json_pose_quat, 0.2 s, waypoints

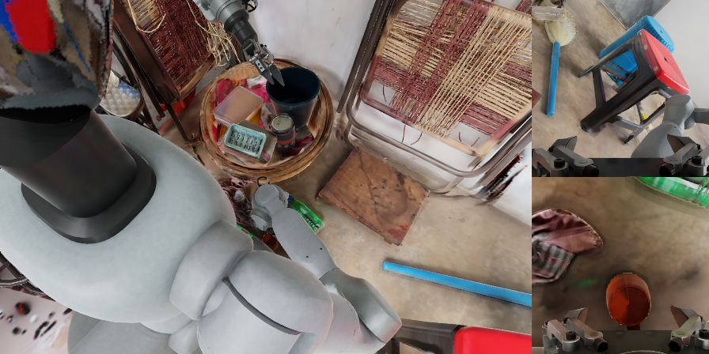R 268 -41 83, 3 1 -100, 14 -99 0, 91. L 462 82 572, -23 -87 -44, -72 -16 68, 97. Camera -28 -249 1122, 40 30 -86, 60 -80 0
{"right": {"position": [0.268, -0.041, 0.083], "rotation": [0.003, -0.997, -0.071, -0.014], "gripper": 0.091}, "left": {"position": [0.462, 0.082, 0.572], "rotation": [0.515, 0.751, -0.396, 0.118], "gripper": 0.097}}

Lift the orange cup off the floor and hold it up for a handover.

{"right": {"position": [0.267, -0.042, 0.063], "rotation": [-0.001, -0.997, -0.071, -0.013], "gripper": 0.089}, "left": {"rotation": [0.515, 0.751, -0.397, 0.118]}}
